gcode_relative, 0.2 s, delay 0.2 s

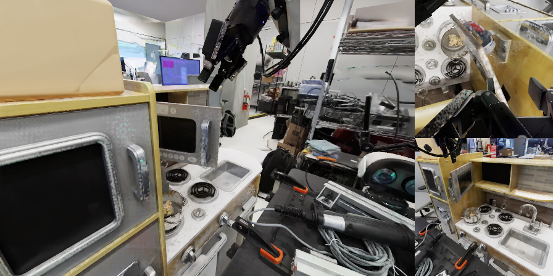R 481 115 527, 27 43 -86, -13 90 41, 47. Camera 232 406 544, 60 -71 -36, -75 -66 5

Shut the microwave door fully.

G91 G1 X-2.7 Y6.1 Z0.7 A-3.1 B0.5 C-7.1 S46.7
